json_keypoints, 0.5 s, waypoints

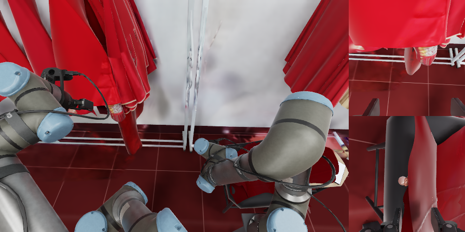R 352 -247 94, 6 -55 -83, 9 -83 55, 41. L 378 408 588, 49 1 -87, 1 -100 -1, 88. Camera -80 36 1106, 62 1 -78, -1 -100 -2
{"right": {"points": [344.1, -181.2, 193.7, 348.9, -221.9, 76.8, 354.2, -272.4, 110.5]}, "left": {"points": [318.6, 406.1, 692.8, 378.0, 354.0, 587.7, 377.3, 461.5, 589.0]}}

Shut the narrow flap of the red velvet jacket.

{"right": {"points": [355.8, -296.3, 253.6, 356.6, -299.6, 131.8, 360.9, -340.4, 140.1]}}
